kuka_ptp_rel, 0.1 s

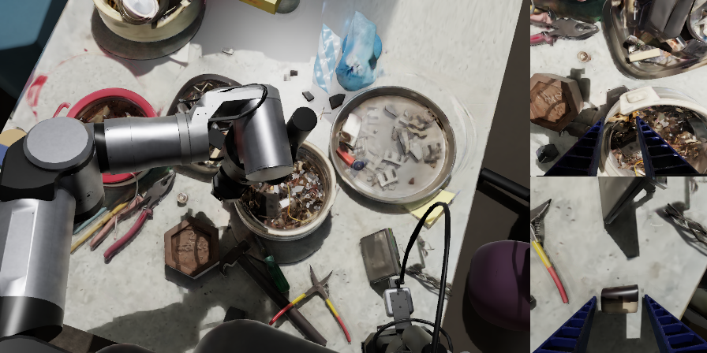R joints 8 -36 24 -131 -21 82 -80, 224 -205 15, 28 14 -95, 45 -89 0, 63. L joints -71 39 -68 -83 70 91 -41, 377 143 84, -5 20 -98, 94 -32 -11, 42. Camera 141 4 1126, 25 9 -96, 34 -94 0

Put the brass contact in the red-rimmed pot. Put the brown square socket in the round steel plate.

R: PTP_REL {A1 -0.01, A2 0.02, A3 0.03, A4 0.06, A5 0.04, A6 -0.03, A7 0.01}
R: GRIP(52.1)
L: PTP_REL {A1 0.02, A2 0.01, A3 0.00, A4 0.07, A5 0.02, A6 0.00, A7 0.05}
L: GRIP(32.1)
